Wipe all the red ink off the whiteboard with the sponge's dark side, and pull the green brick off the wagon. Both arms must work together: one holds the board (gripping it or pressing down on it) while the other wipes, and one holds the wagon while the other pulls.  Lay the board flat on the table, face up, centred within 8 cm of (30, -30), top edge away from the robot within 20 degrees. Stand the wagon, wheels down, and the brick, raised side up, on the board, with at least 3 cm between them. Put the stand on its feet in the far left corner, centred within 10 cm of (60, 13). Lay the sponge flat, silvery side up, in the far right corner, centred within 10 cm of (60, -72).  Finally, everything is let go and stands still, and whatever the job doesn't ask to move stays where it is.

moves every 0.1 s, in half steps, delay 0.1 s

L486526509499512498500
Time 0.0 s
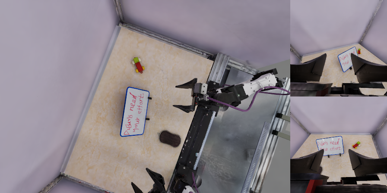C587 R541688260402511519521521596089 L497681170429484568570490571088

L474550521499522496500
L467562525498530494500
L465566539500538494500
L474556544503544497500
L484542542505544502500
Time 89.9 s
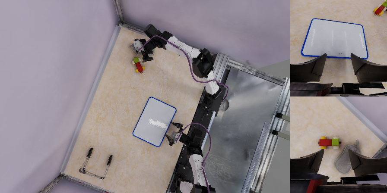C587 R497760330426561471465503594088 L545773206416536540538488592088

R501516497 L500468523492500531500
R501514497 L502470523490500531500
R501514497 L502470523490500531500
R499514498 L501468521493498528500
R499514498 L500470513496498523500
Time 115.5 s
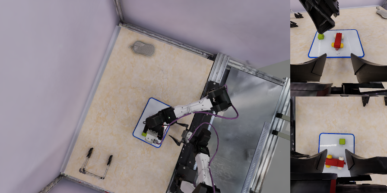C587 R515754204465560429411503546064 L549766206411520542543502590088

hold
hold
hold
hold
hold
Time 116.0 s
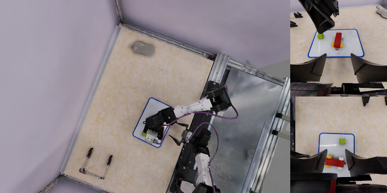C587 R515755204465561429411503546064 L550766206412521542543502590088

hold
hold
hold
hold
hold
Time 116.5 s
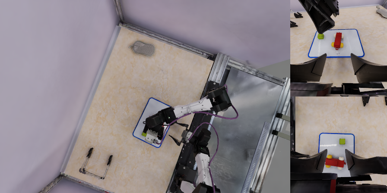C587 R515755204465561429411503546064 L550766206412521542543502590088

done
